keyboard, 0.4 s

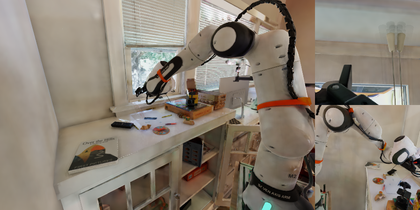R -126 205 957, -51 65 57, -75 -1 -66, 87. Camera 344, -1 29 96, 100 2 0

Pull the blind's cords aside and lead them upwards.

-
